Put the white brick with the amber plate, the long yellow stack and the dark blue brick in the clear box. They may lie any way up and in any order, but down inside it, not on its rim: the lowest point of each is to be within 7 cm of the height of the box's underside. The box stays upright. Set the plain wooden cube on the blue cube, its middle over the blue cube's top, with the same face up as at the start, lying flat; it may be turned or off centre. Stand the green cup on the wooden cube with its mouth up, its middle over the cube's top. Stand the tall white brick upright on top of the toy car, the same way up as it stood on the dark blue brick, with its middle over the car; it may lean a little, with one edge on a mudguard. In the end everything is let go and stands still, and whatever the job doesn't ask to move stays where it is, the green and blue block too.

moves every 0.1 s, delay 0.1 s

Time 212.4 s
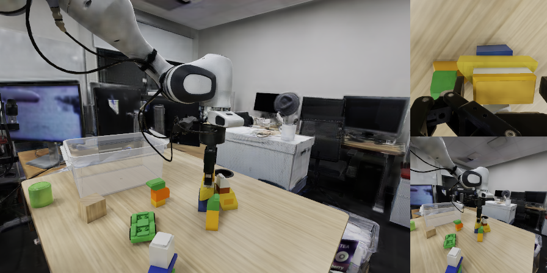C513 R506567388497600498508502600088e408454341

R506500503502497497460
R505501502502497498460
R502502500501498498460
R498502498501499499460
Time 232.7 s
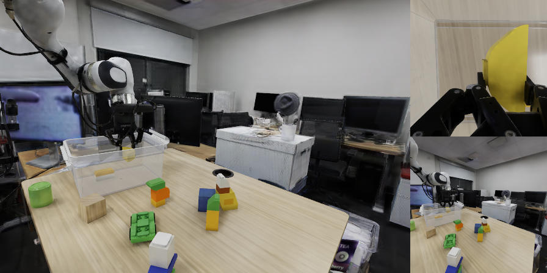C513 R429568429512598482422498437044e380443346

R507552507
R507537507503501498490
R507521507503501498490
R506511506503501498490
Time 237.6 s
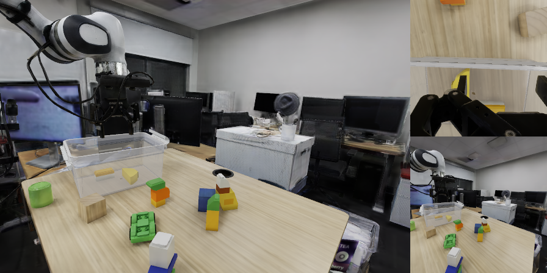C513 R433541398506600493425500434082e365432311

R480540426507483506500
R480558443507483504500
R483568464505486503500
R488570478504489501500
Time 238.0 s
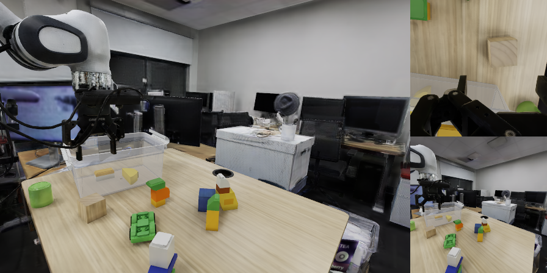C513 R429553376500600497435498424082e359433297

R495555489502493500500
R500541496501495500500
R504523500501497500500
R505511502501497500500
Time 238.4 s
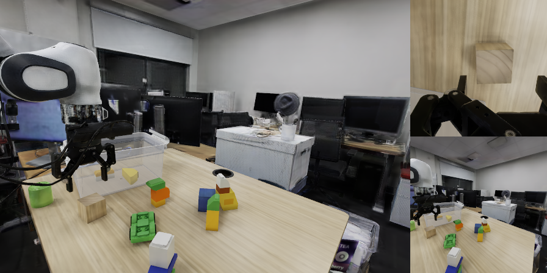C513 R425569371500600498439499420082e363432301

R504504502
R504500502502498500500
R504499503502498500500
R504499503502498500500
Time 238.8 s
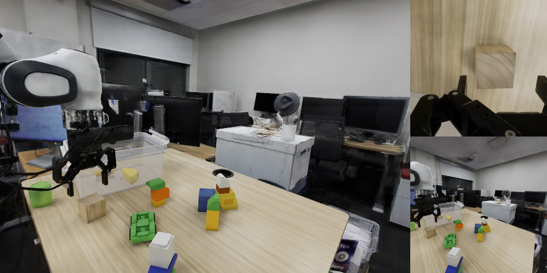C513 R426571371500600498440498420082e364432304

R503499502
R501500502
hold
hold
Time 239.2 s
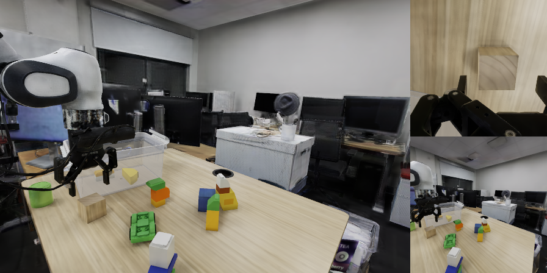C513 R427571371500600499441499419082e365432304

hold
hold
hold
hold
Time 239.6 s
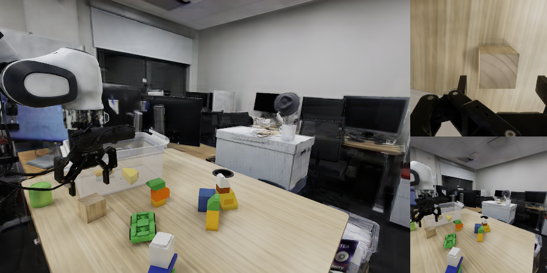C513 R426571372500600500441500419082e365432304

R501508500
R501516500
R500530500
R499541499
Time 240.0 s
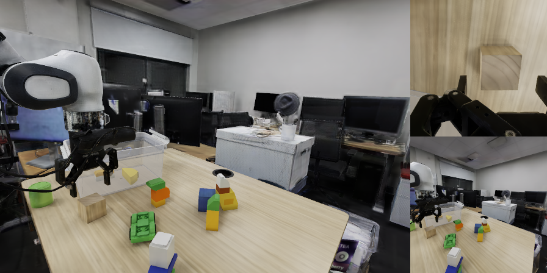C513 R427573372500600500441500419082e366432306

R498540497
R499534497
R499521497
R499511498
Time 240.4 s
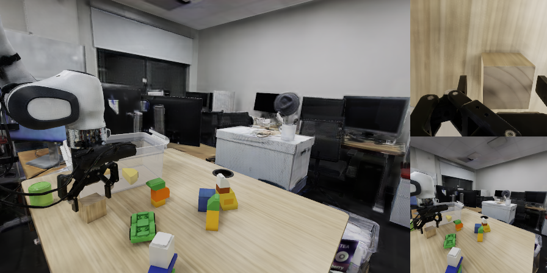C513 R427583372500600500441500419082e372433315

R500503500500500500460
R500499500501500500460
R500498501501500500460
R500498500501500500460
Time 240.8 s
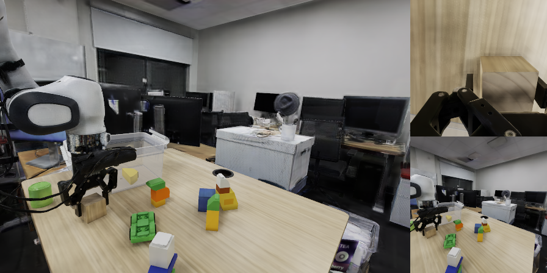C513 R427585372500600500441499419063e374433318

R499498500500500500460
R499499500500500500460
R499499500500500500460
R499499500500500500460
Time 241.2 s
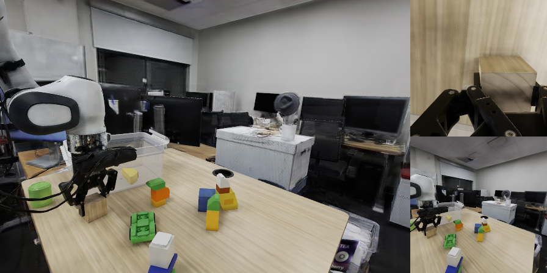C513 R427585372500600500441500419052e374433318

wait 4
R498497499
R498495498
R498495498
R497496497
R497491496
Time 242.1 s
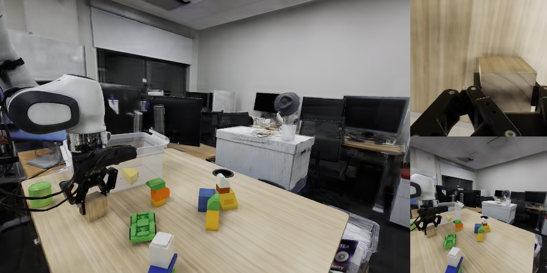C513 R427585372500600501441501419052e373433317

R496486495
R503468496
R510452497499501500490
R529437499499504500490
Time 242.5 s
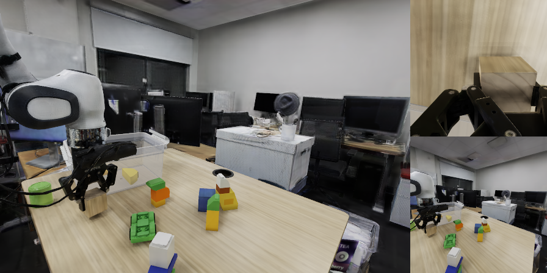C513 R427581373499600501442500419052e371433313

R545429501499506499490
R562435502498507499490
R573445503497507499490
R582464506496506500490
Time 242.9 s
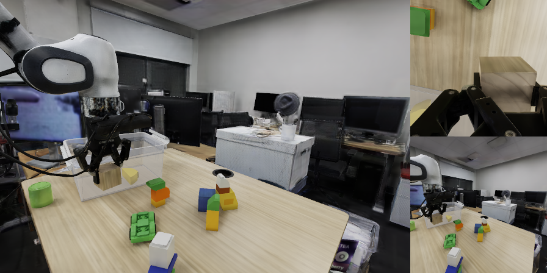C513 R439561376500600504438503422052e367432305

R588479509495506501490
R592495515494506502490
R595506519494505503490
R596515523494505503490
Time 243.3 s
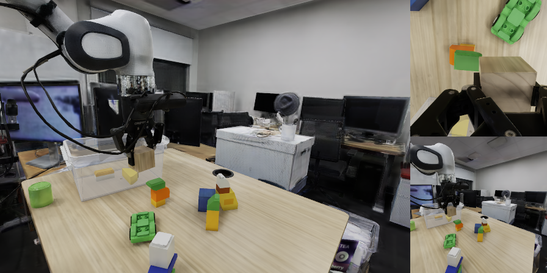C513 R463550378502600505433505426052e374433313

R596520525495505503490
R589530523495504503490
R581537521495503503490
R561543515496502503490
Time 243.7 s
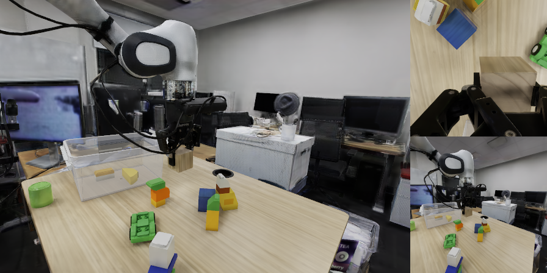C513 R488553384503600503428504430052e388439331

R543545511497501503490
R527541507497500503490
R518534506498499503490
R513523505
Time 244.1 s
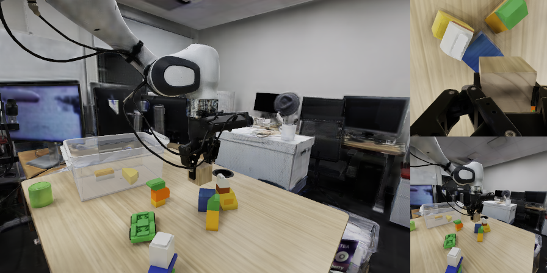C513 R500563386502600500427501431052e399448342

R509514505
R507509504
R505507504
R503508504
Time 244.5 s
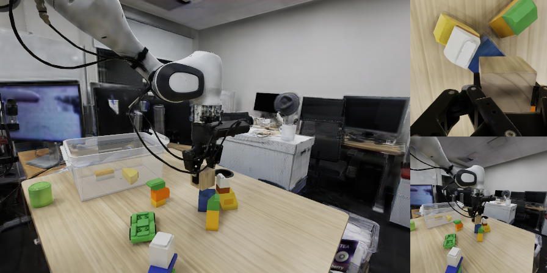C513 R502566386501600499428500431052e401450344

R503509503
R502508502
R502506501
R501503501
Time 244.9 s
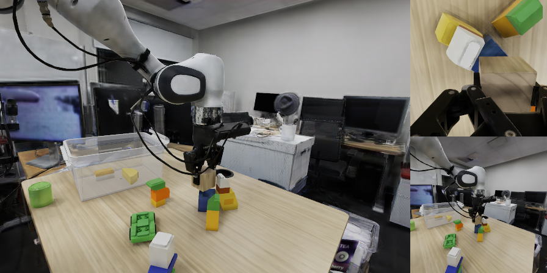C513 R503568387501600500428500431052e403451344

hold
R499499500
R498498500
R498498499
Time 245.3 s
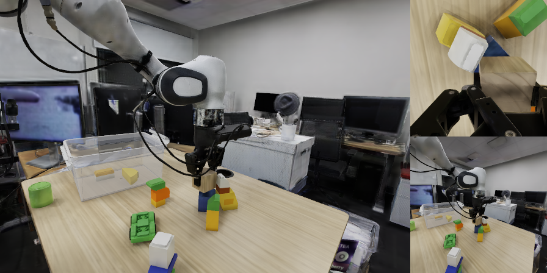C513 R503568387500600499428500431052e404452345

R498499499
R498499499
R499499499
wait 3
R501503500
R504507502
R504512502
R504516502
R505515502
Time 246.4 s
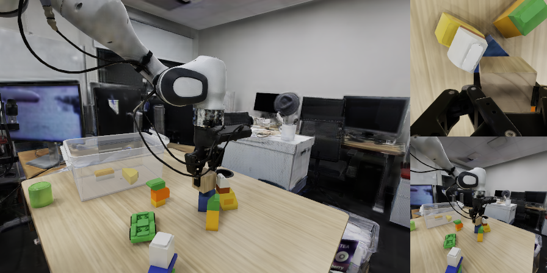C513 R503569387499600499428499431052e404453345

R506511503
R507507503501501498522
R508504504501500498522
R506504502501500498522
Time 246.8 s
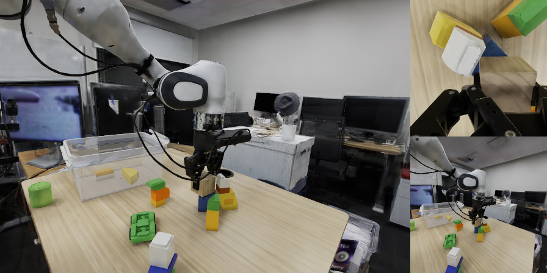C513 R502571387498600499428498431056e405453345

R503504501501500498514
R503497501
R502490501
R501469500500503498500
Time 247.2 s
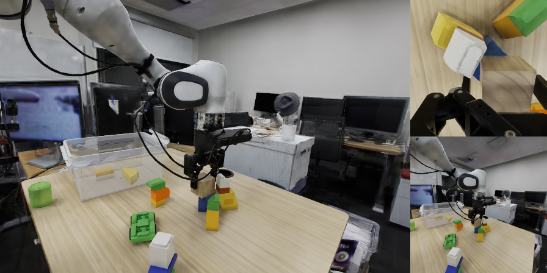C513 R503571387498600500428498431074e404453345

R498450498500505498500
R491443488499514499500
R484443477498523500500
R478461455498530500500
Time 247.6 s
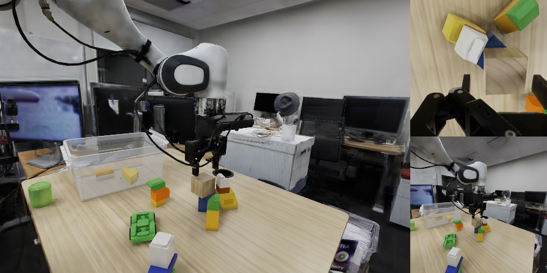C513 R504559388500600502423501436074e402449342

R472479439497534500500
R468497424497534501487
R466506418498533501487
R467509417498532499491
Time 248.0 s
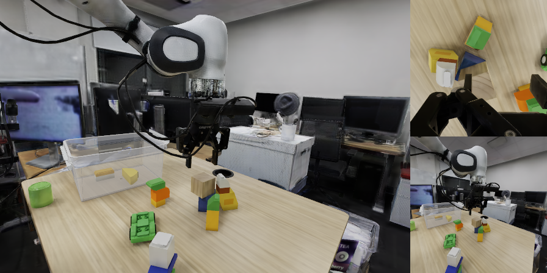C513 R500551371498600501407499464066e395442333

R468510418499532498500
R469509418499530498500
R469509419500529498500
R472509424500524497500
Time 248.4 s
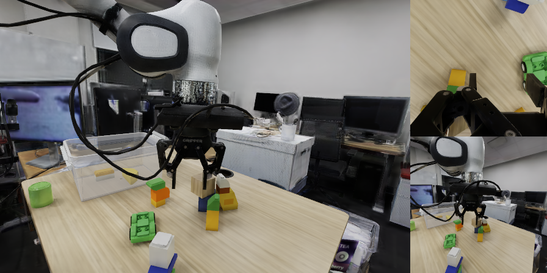C513 R494553346497600500400497494061e389437322

R474509429500521497500
R479508448500515497500
R483506464500511497500
R488505482499506497500
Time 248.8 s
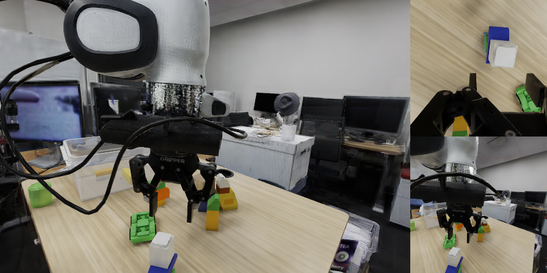C513 R488555324498600501401498514061e384435314

R492504493499504498500
R494504498499502498500
R496504499499502498500
R496504498499502498500
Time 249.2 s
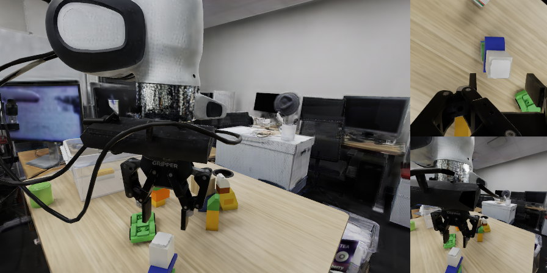C513 R487555322498600501401498517061e383434312

R496503498499502498500
R496503499
R496501500
R498500501
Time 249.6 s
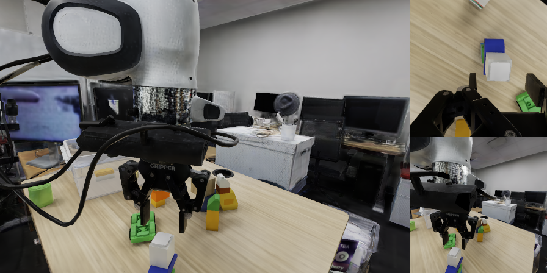C513 R486556321499600500402499518061e382434311

R499499500
hold
hold
hold
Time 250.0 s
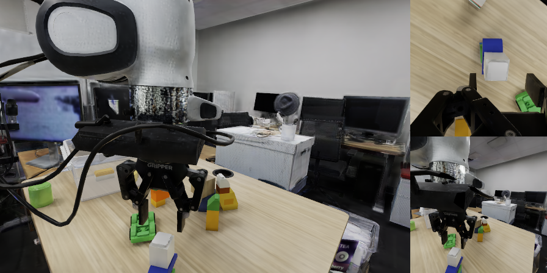C513 R486556321500600501402500518061e381434311

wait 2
R501508500
R502515500499501500500
R503528500
R503538500
R504537500
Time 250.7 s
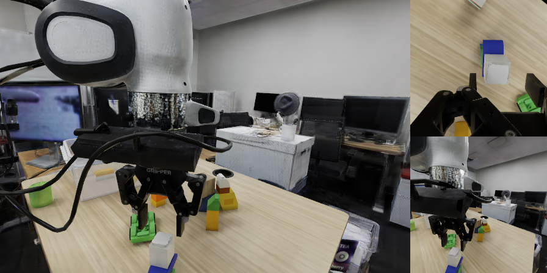C513 R485559321501600500402501519061e382434312

R504533500
R505522501
R505512501
R504506502502499500460
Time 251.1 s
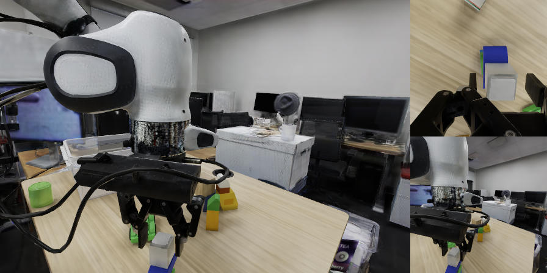C513 R485567321500600498402501521061e387436316

R504503502502499500460
R502503502502499500460
R500503502502499501460
R500503501501499501463
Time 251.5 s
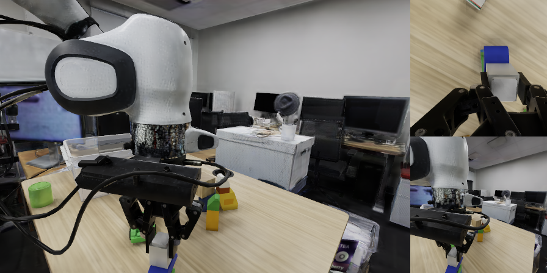C513 R486568321500600499402501521034e387436316

R500503501501499501468
R500495501501500501468
R500488502501500501468
R492475516501503501490
R484462530501506501490
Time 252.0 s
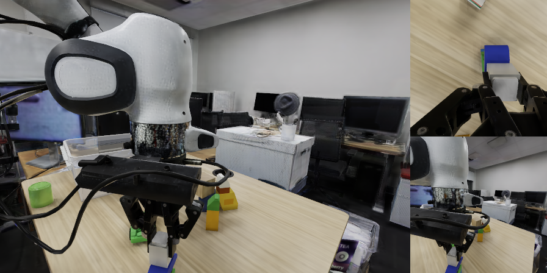C513 R486567321501600499402501521032e386436316

R470466553501511501490
R459475569501514501490
R450495576501516502490
R447511575500517503490
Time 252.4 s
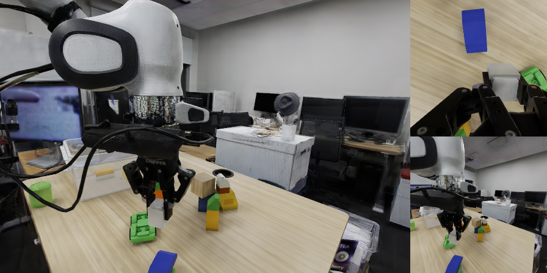C513 R480559337502600501405502531032e380434312

R455530560499515502490
R467543546498513501490
R481543525499509500490
R492540511499506501490
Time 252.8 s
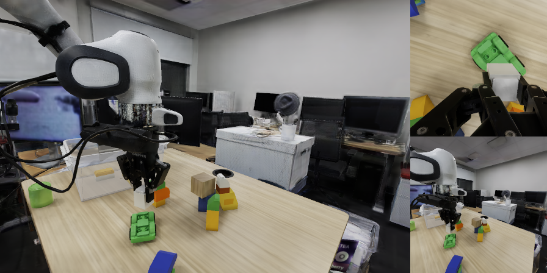C513 R466566357501600501410500543032e378434314

R500526502499504501490
R503515500500503501490
R503507501
R502503502
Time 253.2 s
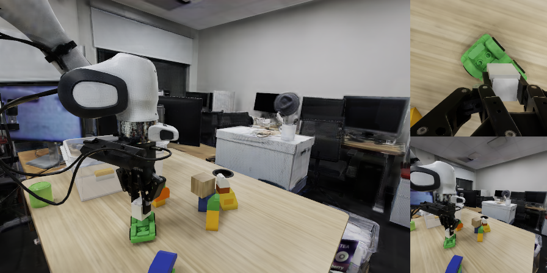C513 R465574358500600500411501546032e381435320

R502502502
R502502502
R502502501
R502502501
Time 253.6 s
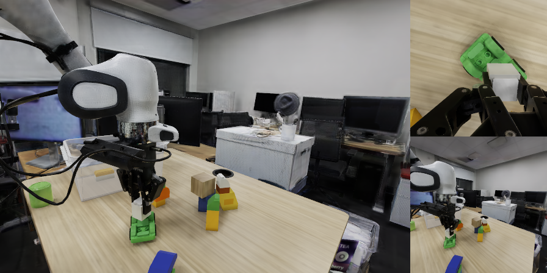C513 R465574359500600500412500547032e382435320

R503501500
R503501500
R503500500
hold
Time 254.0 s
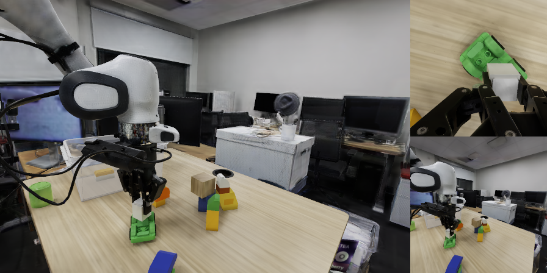C513 R465575359500600500412500547032e382435320

hold
hold
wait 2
R501505500
R502510501
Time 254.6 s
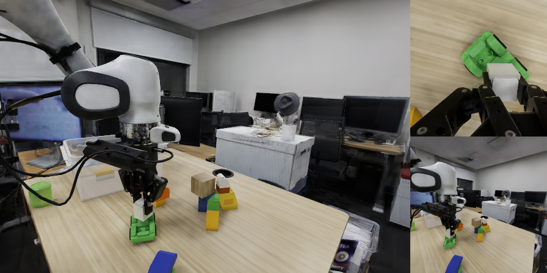C513 R466575359500600500411500547032e383435321

R503515501
R503518501
R503514501
R503508500
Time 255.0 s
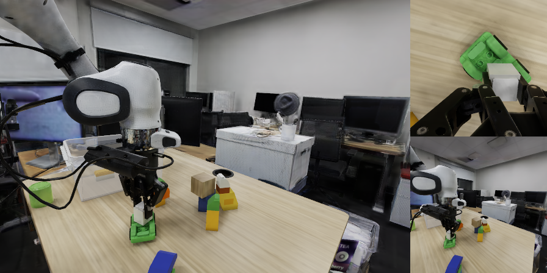C513 R465578359499600501412499547032e384436323

R503503500
R502503499
R501503499499500499522
R501503499499500499522
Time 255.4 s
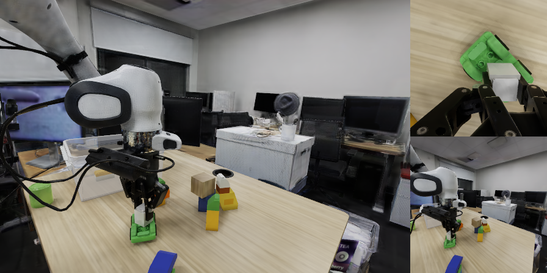C513 R466579360499600500411499547032e385437324

R500503499499500499522
R498502498499500500514
R498492499
R498482499
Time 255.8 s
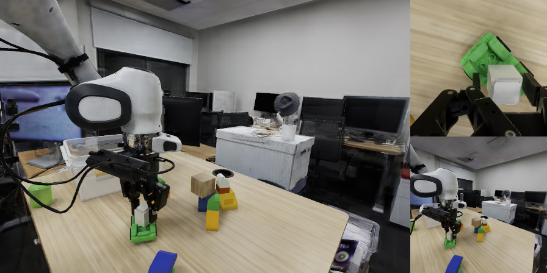C513 R466580359500600500411500546054e386437325

R500462494500498500500
R500443488500496500500
R507440467500491501500
R514444449500488501500
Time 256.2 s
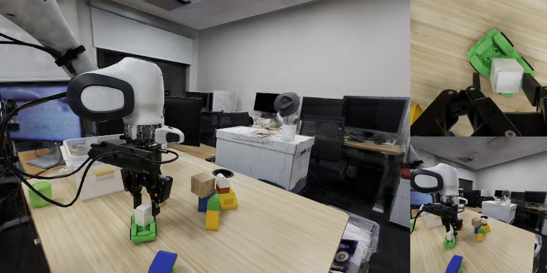C513 R468573358501600499409501543054e383436321

R523464430500484501508
R529482419500483502508
R531497421499484502505
R531505427499487503500
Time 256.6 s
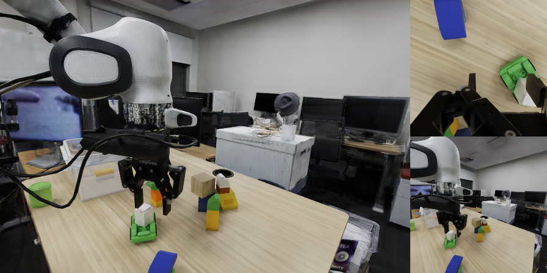C513 R478563339502600501404502529062e380434313

R525507448499491503500
R520507465499494503500
R511504484499497503500
R505501495499498503500
